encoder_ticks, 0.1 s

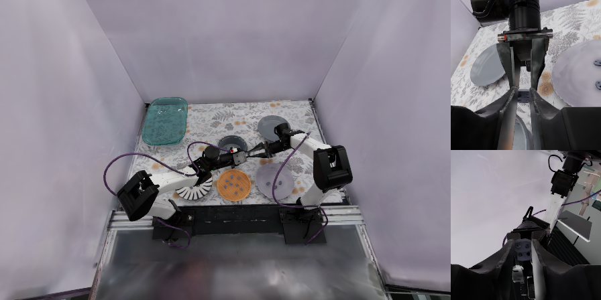R joints 12 95 57 -38 -66 85, 255 -76 170, -10 91 -40, -92 -24 -31, 20. L joints -51 78 37 37 22 26, 232 -56 209, 30 -95 -8, -88 -24 -41, 15. Camera -179 38 941, 51 1 -86, -2 -100 -2
2182,3133,2697,1618,1296,3019,20,1464,2939,2469,2467,2295,2346,15

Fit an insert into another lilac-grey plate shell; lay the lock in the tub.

2182,3133,2697,1618,1298,3019,0,1471,2951,2462,2485,2302,2347,0
